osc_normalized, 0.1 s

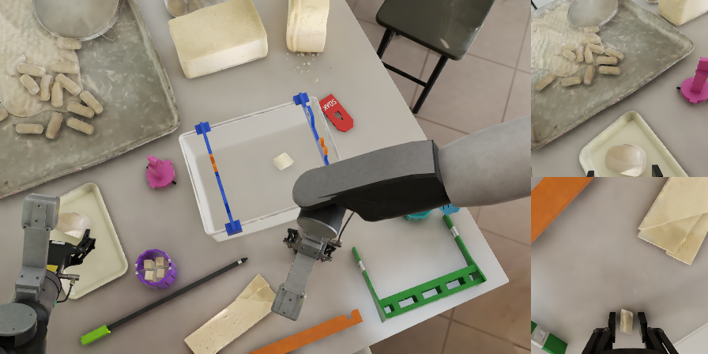R 325 -112 13, -3 3 -100, 72 69 0, 25. L 500 273 80, 68 -15 -72, -43 -88 -22, 70. Camera 181 27 968, 30 -12 -94, -38 -93 0

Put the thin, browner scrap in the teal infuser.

[0.005, -0.007, -0.005, -0.013, -0.010, -0.002, 0.41, 0.000, 0.000, 0.000, 0.000, 0.000, 0.000, -1.00]
